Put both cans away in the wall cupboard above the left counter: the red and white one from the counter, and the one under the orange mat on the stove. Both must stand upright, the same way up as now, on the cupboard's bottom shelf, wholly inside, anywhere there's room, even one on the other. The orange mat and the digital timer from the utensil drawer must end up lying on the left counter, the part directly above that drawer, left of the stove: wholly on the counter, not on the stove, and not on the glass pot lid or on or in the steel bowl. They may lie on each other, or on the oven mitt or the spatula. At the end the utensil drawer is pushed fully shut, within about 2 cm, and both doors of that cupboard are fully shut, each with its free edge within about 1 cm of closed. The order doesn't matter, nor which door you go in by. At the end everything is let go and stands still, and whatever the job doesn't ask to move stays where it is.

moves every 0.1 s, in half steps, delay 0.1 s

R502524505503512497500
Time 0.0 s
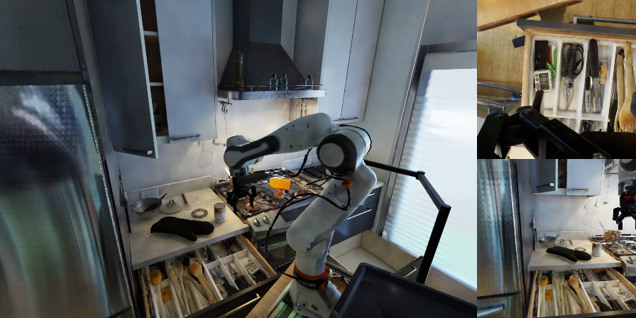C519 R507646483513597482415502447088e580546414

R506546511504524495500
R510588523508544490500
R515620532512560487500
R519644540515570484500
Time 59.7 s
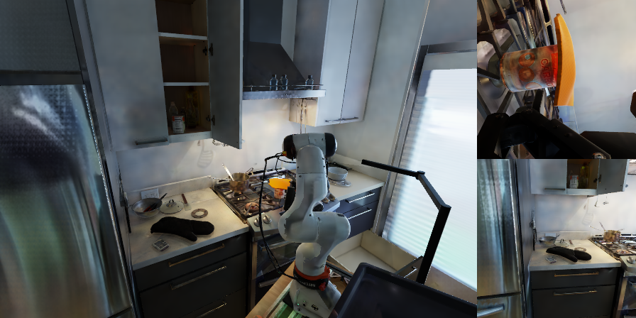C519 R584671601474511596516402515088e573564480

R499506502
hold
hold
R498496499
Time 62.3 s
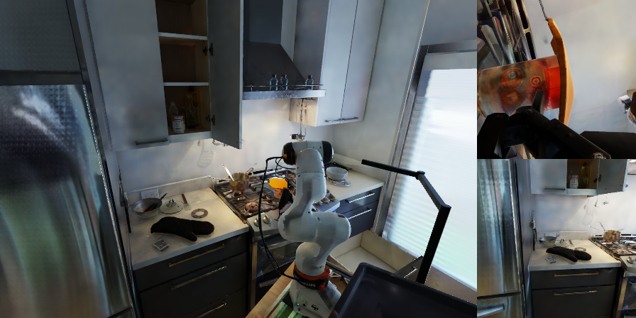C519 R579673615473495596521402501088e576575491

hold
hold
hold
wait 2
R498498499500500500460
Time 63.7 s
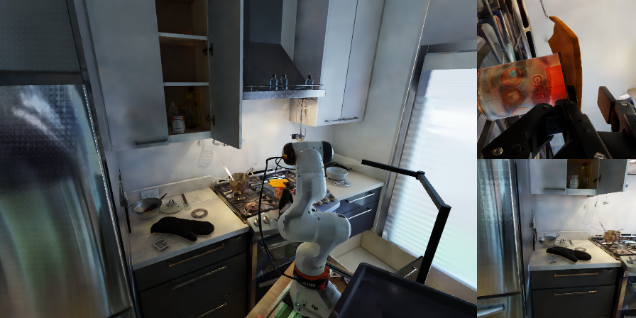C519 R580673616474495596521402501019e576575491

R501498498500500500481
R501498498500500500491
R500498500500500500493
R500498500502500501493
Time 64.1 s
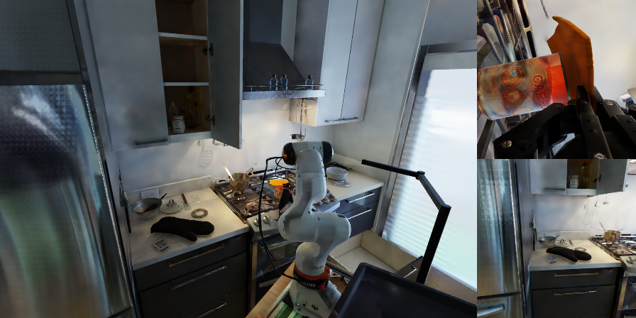C519 R580673616474495596521402501007e576575491

R498498499502500501493
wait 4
R498470499
R498444499
R470424484500496500493
R441416465496490499493
R392434435493482497493
R358452415489474496493
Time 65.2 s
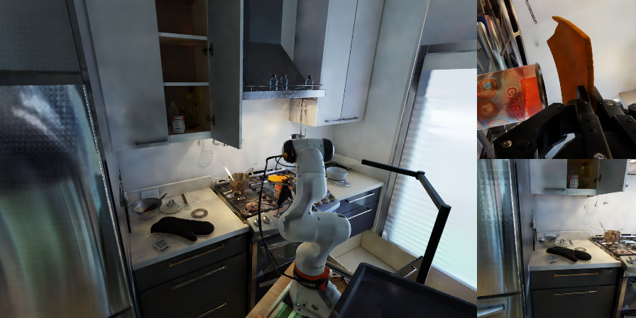C519 R576664615472493596521402499007e574570487

R336470399487470495493
R332478394487468495493
R333484394490468494493
R337486396490468492493
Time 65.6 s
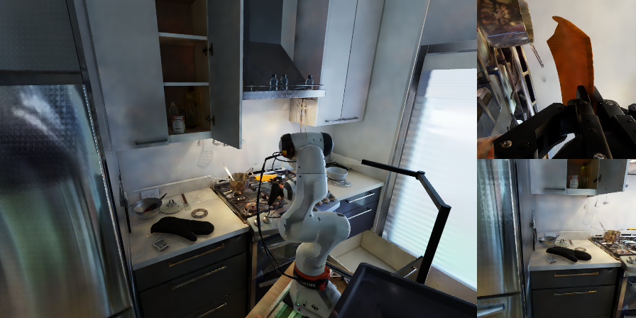C519 R548659603458497591519402506007e568562477

R338490398490468492493
R339492403491468490493
R340494405491466490493
R339496407491466490493
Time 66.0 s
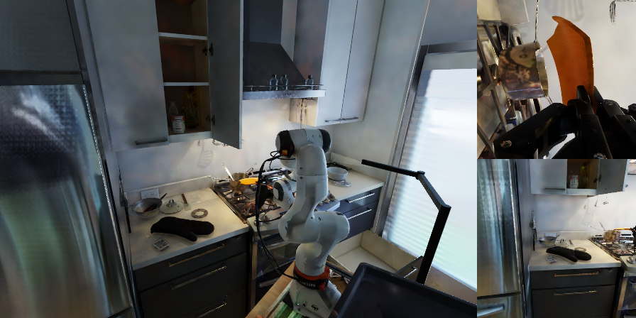C519 R523658590445502584515402512007e563557471

R340496410493468491493
R342498411493468491493
R341498412493468491493
R344500416493470491493
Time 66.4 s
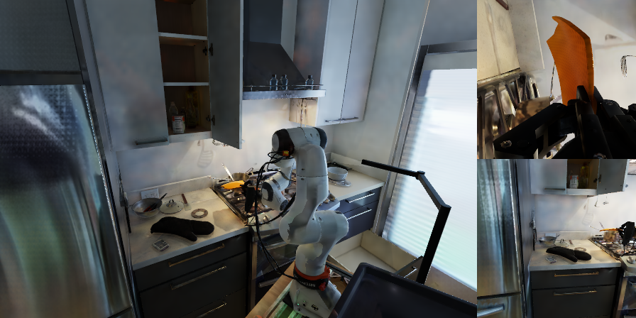C519 R497659577433506574510402517007e558555466

R343500418494470489493
R344500422494472489493
R343498428493472491493
R341498434493474491493
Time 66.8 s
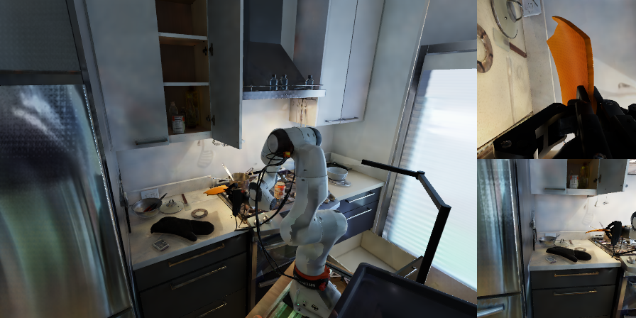C519 R472659563422511561502402521007e553555463

R340500436495474491493
R339504440492474493493
R336510441492474493493
R335516444492474493493
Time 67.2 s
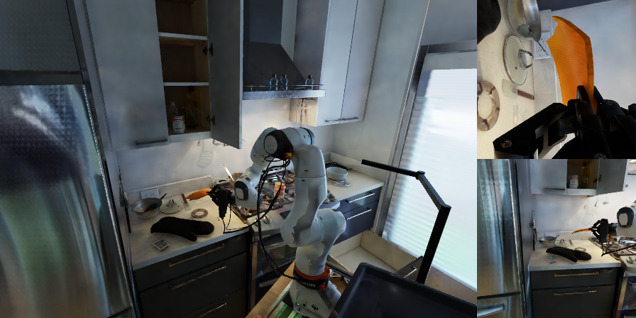C519 R447657550414515549495403523007e548556462

R345532451490476492493
R354548456489476489493
R401584479490482487493
R442614500490488487493
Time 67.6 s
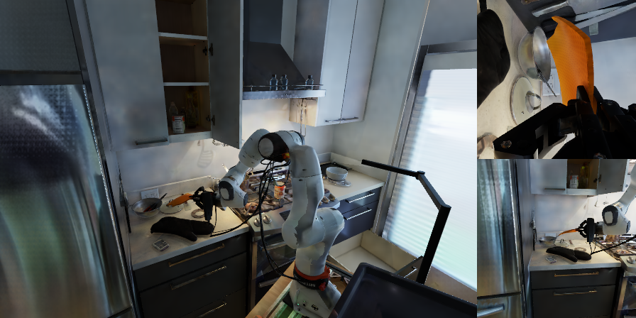C519 R426661540410520538489404525007e541560466

R482626519492494488493
R500626528494496487493
R504604527497496490493
R503580525500496494493
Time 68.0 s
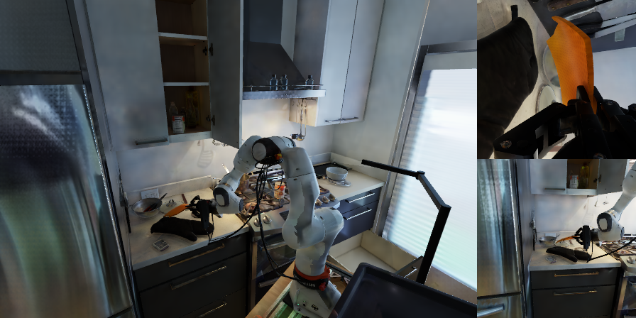C519 R425677540410526535484406529007e536567473

R501560520
R498550516
R497534514
R496522511
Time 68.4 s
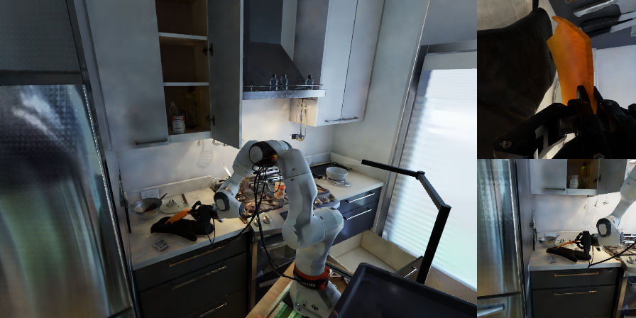C519 R425685542411528536482406529007e534571477

R496514509
R496508509
R497506507
R497506503
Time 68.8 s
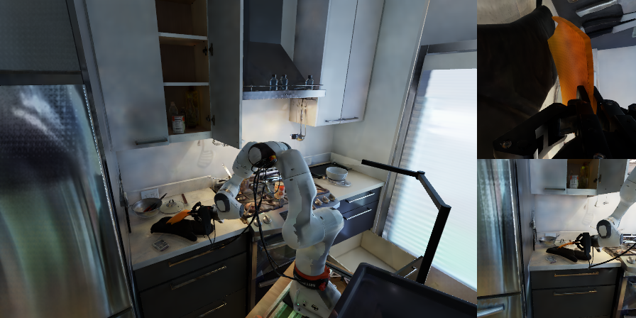C519 R425686543410528535482406528007e534573478

R496504499
R497502497
hold
hold
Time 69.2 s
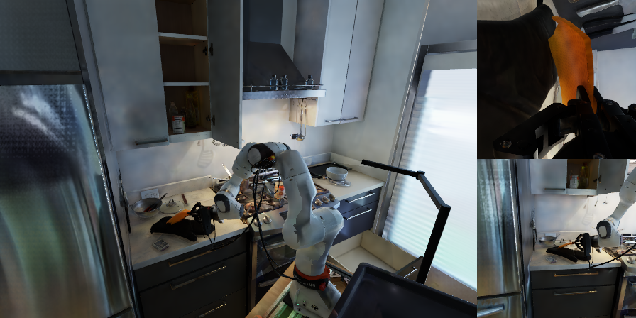C519 R425686543410527534482405527007e533573478

hold
hold
hold
hold
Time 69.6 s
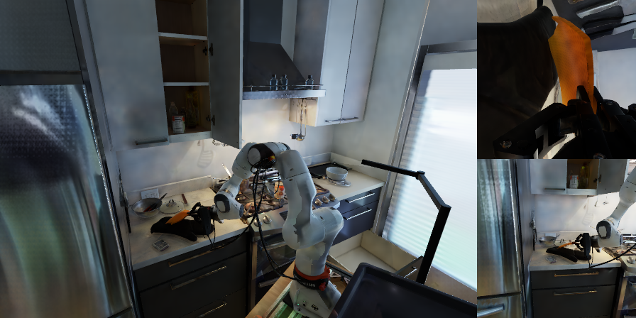C519 R425686543410527534482406528007e533573478

R502506501498500495540
R502512501496500490540
R502522501493502484540
R500528500491502479540
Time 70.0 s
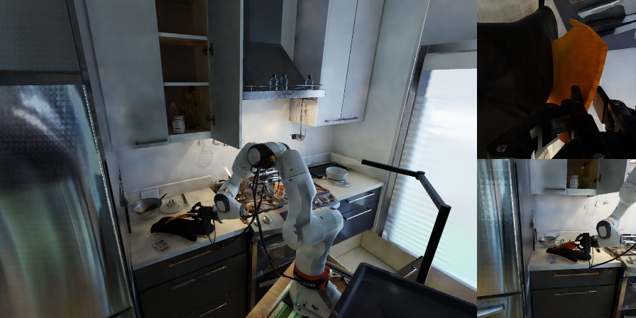C519 R425688543411530534480407529027e533573478

R500532500492500477540
R499532502492500477540
R519526495494500483540
R541520489496502488534
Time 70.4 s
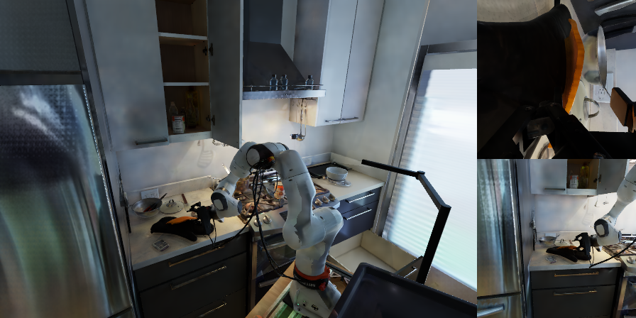C519 R425690542413538532472409532058e532574478

R561514482497502490525
R578506473499502493517
R589476467500500496508
R595444463
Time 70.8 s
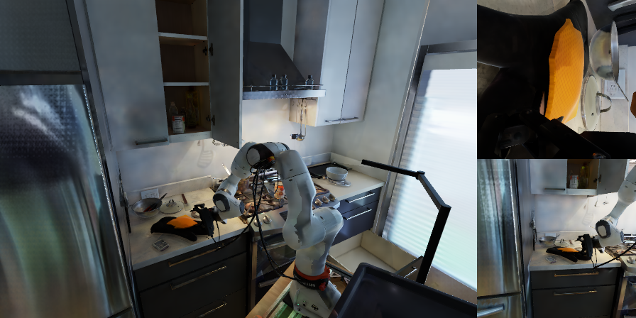C519 R432695541415543532469411534088e534571476

R611426476496506505500
R626416488492514510500
R649428515482526519500
R667442539474536526500
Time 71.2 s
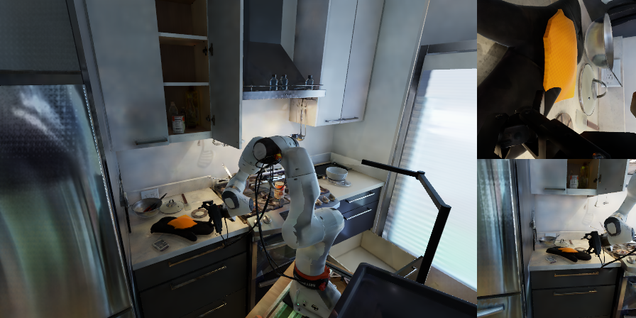C519 R447686542416541535474412540088e542564472

R678456556470544531500
R680466566468546532500
R678470567467546534500
R671470567467546534500
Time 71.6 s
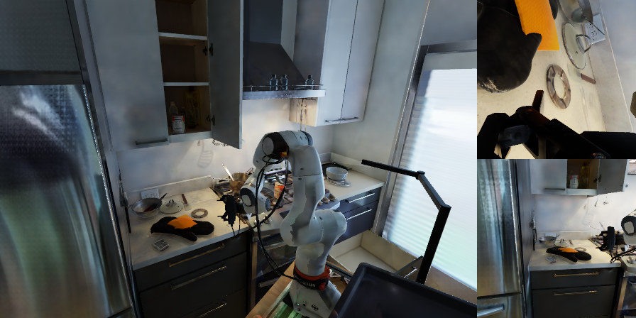C519 R473682554420534549500418557088e551559470

R670472566466546536500
R667474567468544537500
R665478566470542537500
R664484568471542536500e537494500
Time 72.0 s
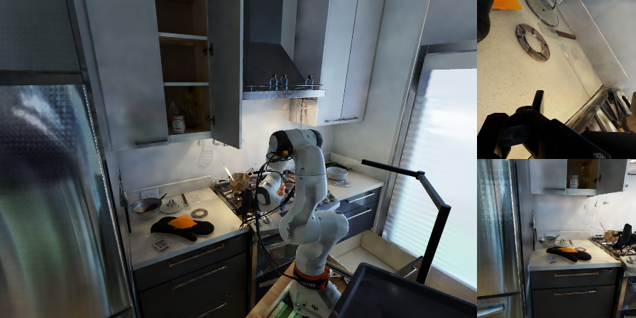C519 R499680567427530562529431567088e559558471

R666492569472542536500e534500507
R664498570472540536500
R661506571474538537500
R661516578476538538500
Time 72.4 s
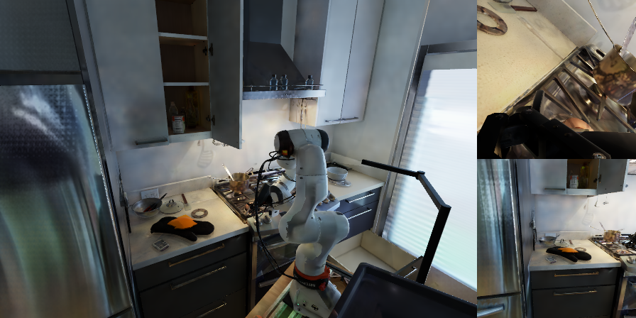C519 R524678579437527573555449566088e564559473

R662524585478538539500
R661532586478536539500
R661536588478536539500
R662536591478536539500
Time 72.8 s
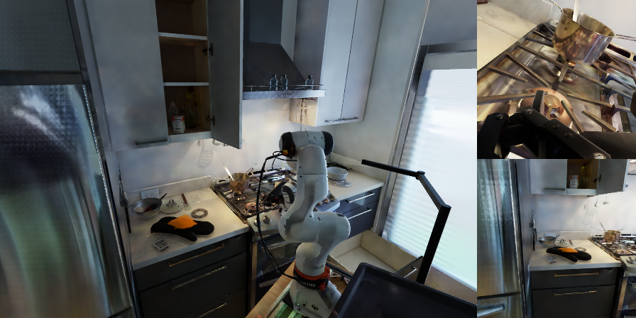C519 R550680591448525581575469558088e571562478

R661536593480536539500
R661536593480536539500
R636544596482532534500
R613550599482528527500
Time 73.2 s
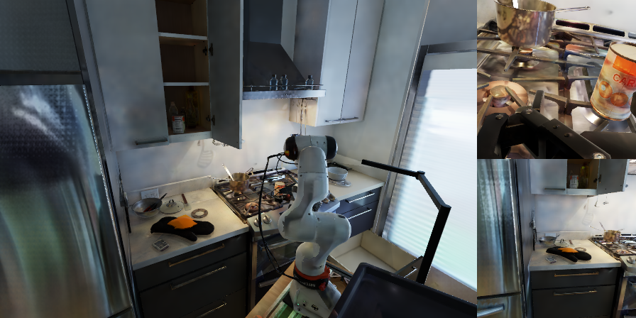C519 R574683603458524588589491545088e577569485

R561558594486518518500
R519560587490510509500
R501548561494506504500
R497536540495506502500
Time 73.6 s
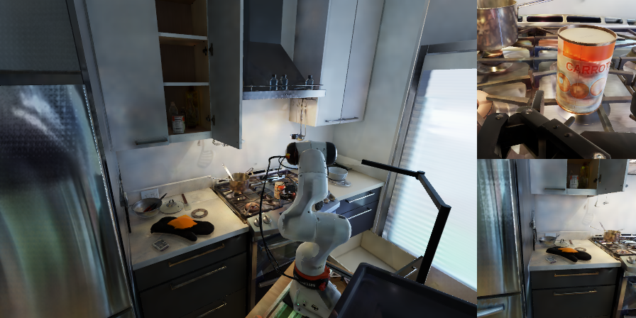C519 R580689615461524589592499540088e579577491

R502524522496506500500
R508514512496508500500
R510508508497508501500
R509506506497508501500
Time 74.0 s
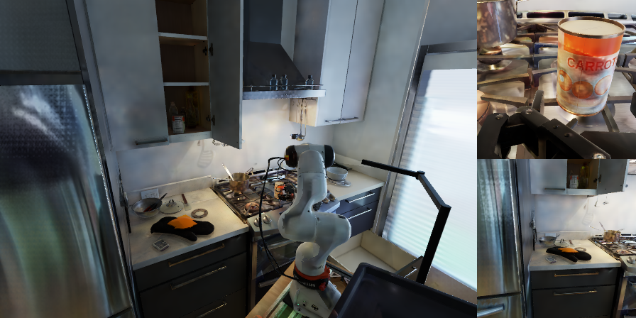C519 R580691617461525589592500540088e579580494

R509506506498506499500
R507504503
R506504502
R506502502
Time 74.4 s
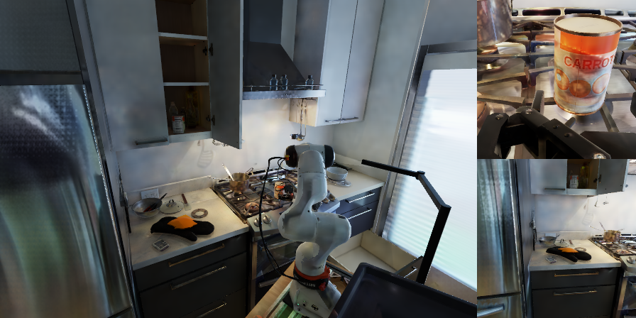C519 R580692617463526589592501538088e579580494

hold
hold
hold
hold
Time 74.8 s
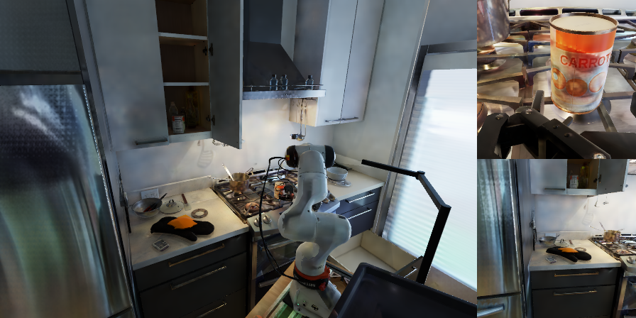C519 R581692617464526589593501538088e580580494

hold
hold
hold
hold
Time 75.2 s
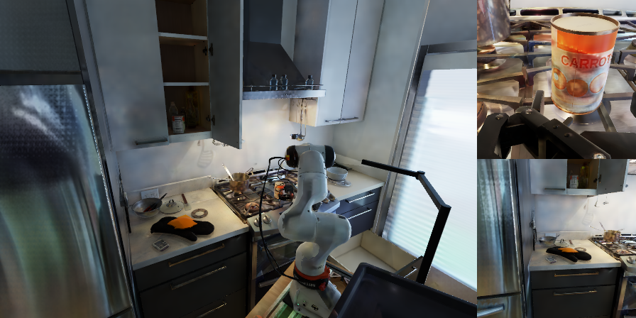C519 R581692617464526589593500538088e580580494

R491506518
R482512538
R474520560
R468526575
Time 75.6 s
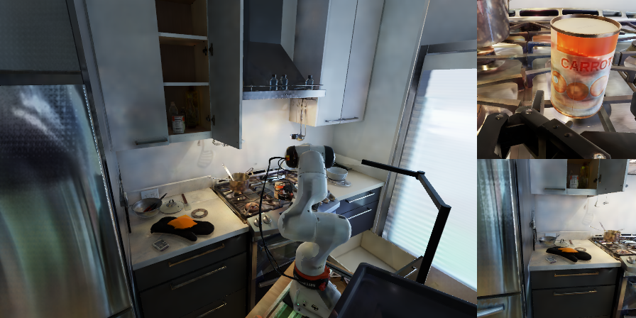C519 R579692621464526590593499538088e579583495

R467530577
R468530573
R481522553
R490516535
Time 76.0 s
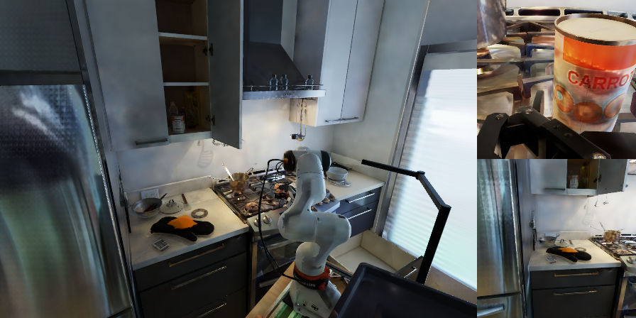C519 R574696630464526589592497538088e578588499

R499508519498502506500
R502504512498502506500
R500502506498502506500
R499500504496500505500
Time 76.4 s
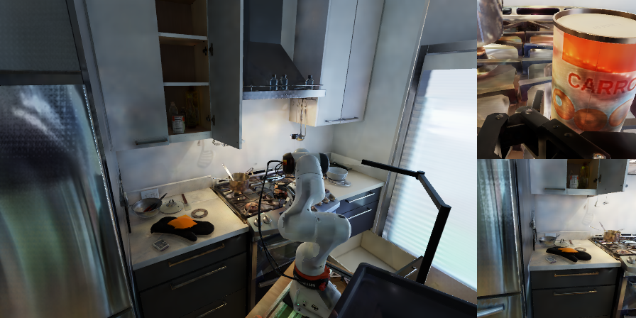C519 R574697632464525590593498538088e577591501

hold
hold
hold
R499502497
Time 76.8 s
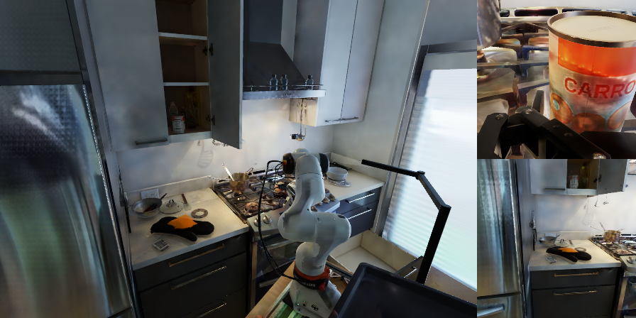C519 R574696633464526590593500537088e577591501

hold
hold
hold
hold
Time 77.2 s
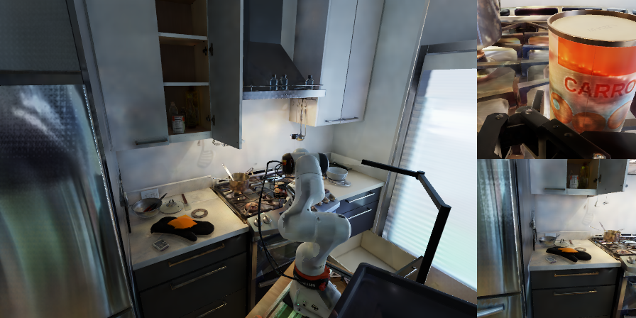C519 R575697633464526590593500537088e577591501

hold
hold
hold
R498500499502500501460
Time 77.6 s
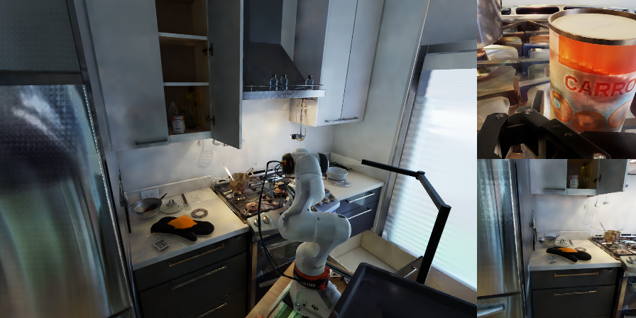C519 R574697633464527589593500538088e577591501

R498500499502500501460
R498500499502500501460
R498498499502500501460
R498498499502500501460
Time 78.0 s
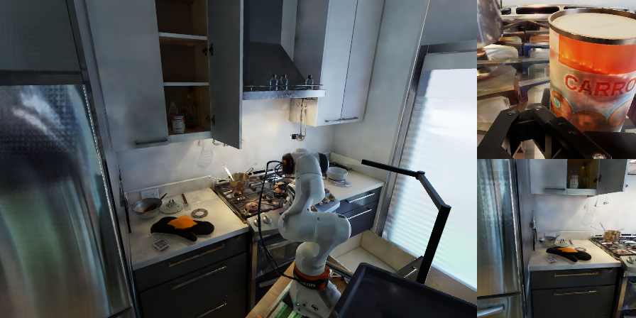C519 R574697633464527589593500538074e577592501

R498498499502500501460
R498498499
R498498499
R500498500
R500498500
R500470500
R500442500
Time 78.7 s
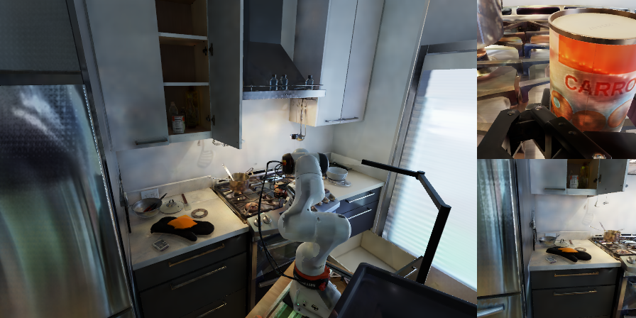C519 R574697633463526589592500538074e577590500

R497400497
R492358493
R464336466498498499490
R439330437494494498490
R404346401491490496490
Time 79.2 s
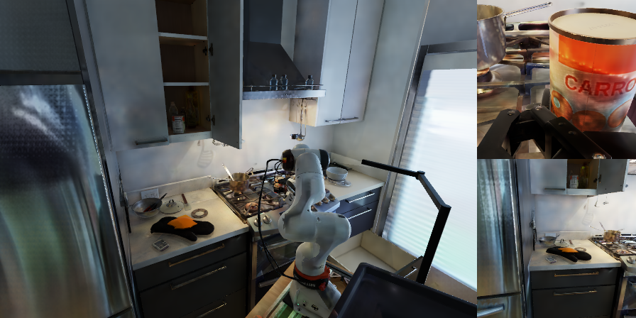C519 R572684633463525589592499539074e575584497

R381364377489488496490
R370378362490488494490
R369386355490486494490
R373386354492488493490
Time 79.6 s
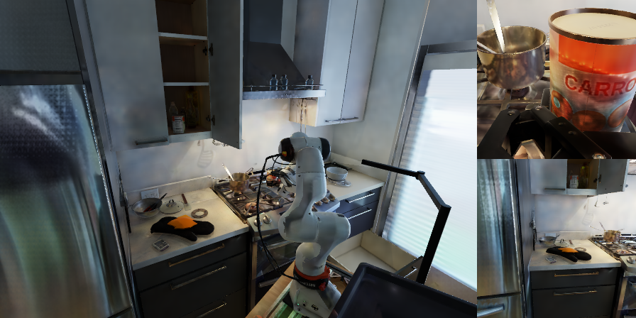C519 R552667618457530585589500545074e569566482

R380382355494488493490
R384380359494490493490
R386378359496490494490
R387376362496492494490
